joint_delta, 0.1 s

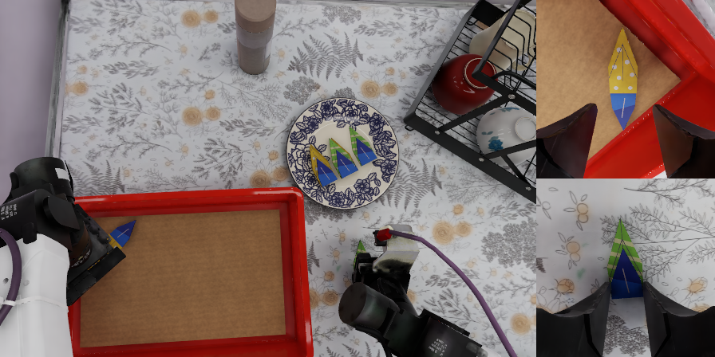R joints 61 106 65 -34 26 58, 214 -6 17, 51 0 -86, 1 -100 0, 35. L joints 25 103 77 -72 -21 -111, 258 464 73, -28 26 -92, 70 72 -1, 58. Camera 294 213 723, 13 -5 -99, 2 -100 5

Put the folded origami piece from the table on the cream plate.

R500515498491503498483 L504496489495488501501
